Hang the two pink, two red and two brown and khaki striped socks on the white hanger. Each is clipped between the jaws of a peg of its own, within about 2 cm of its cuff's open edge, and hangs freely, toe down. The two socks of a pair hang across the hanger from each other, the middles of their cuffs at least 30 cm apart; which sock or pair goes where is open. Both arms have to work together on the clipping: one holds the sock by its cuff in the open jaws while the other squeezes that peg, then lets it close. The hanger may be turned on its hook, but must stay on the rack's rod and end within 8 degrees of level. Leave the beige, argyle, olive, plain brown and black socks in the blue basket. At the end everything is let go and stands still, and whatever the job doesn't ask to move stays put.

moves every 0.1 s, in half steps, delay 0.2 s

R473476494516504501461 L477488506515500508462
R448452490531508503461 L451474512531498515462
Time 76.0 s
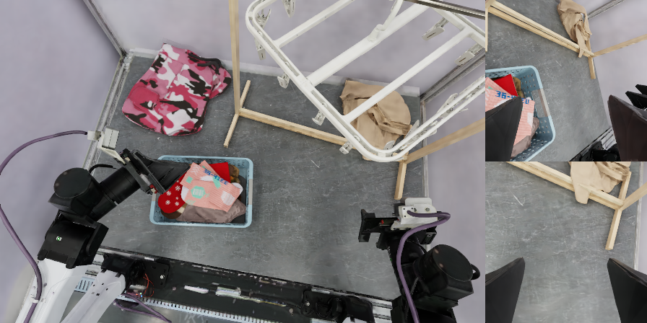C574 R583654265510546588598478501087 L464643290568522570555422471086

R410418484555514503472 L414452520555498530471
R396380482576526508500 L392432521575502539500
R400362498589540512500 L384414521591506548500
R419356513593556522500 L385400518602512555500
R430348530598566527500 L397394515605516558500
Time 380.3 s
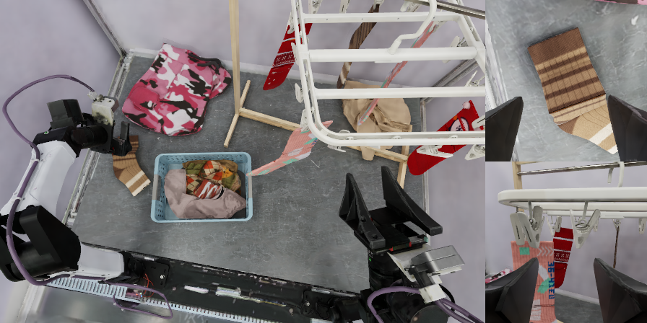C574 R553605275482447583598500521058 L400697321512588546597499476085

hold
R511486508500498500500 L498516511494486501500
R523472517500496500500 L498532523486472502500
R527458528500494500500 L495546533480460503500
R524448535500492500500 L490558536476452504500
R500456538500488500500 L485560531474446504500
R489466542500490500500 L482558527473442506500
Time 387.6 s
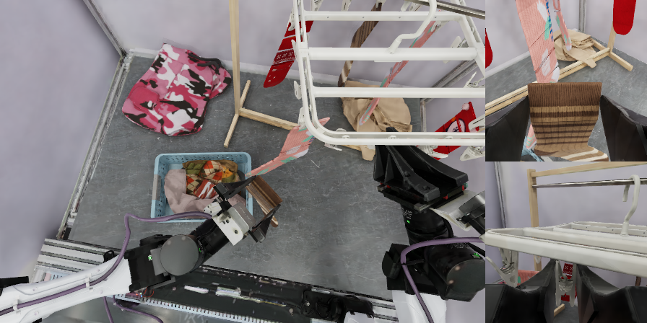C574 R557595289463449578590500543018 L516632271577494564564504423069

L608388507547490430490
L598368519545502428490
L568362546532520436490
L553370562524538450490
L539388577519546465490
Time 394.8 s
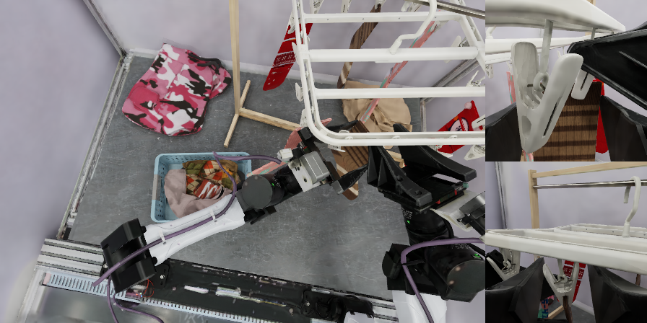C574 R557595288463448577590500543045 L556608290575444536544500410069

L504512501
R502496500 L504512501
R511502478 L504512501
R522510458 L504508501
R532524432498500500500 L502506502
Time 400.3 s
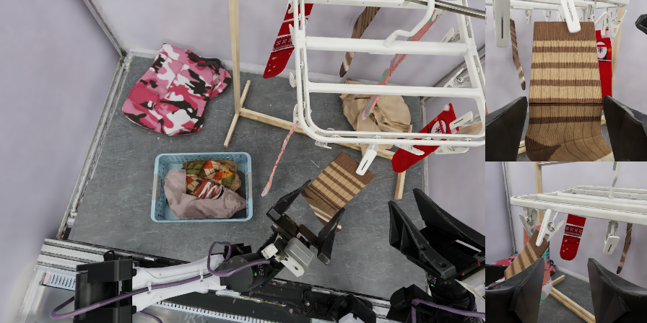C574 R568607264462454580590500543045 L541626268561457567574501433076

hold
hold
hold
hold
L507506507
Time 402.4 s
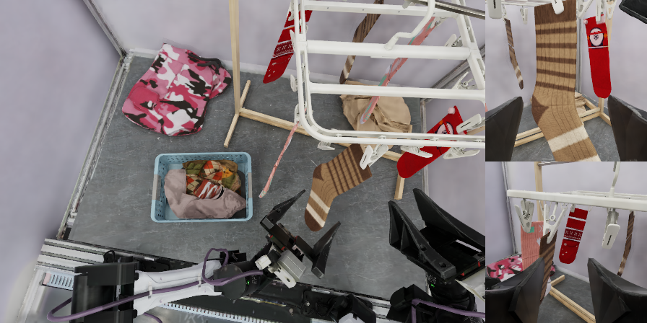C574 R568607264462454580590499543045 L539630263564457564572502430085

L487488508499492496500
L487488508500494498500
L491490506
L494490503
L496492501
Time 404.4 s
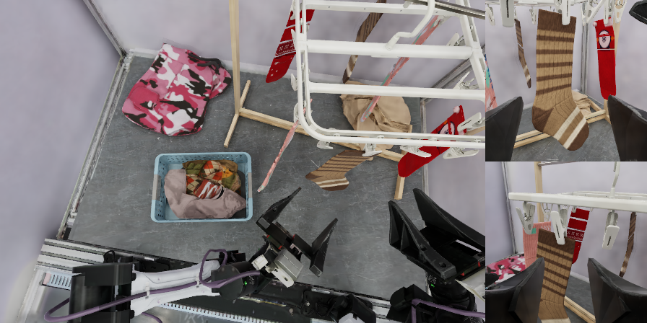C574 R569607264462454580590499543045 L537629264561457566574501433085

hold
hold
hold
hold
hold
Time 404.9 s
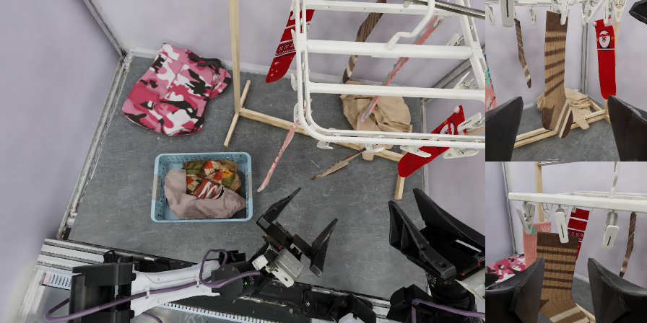C574 R569607264462454580590500543045 L537629264561457566574501433085

hold
hold
hold
hold
hold
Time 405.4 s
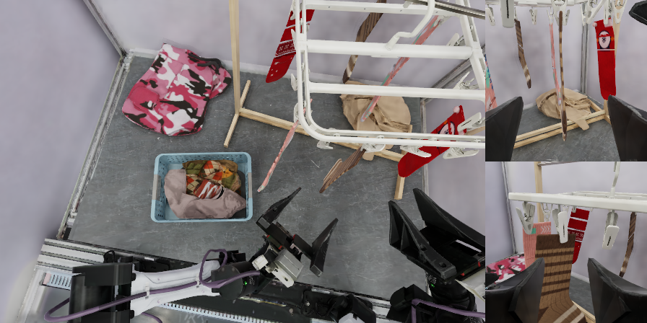C574 R569607264462454580590500543045 L537629264561457566574501433085

hold
hold
hold
hold
hold
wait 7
done
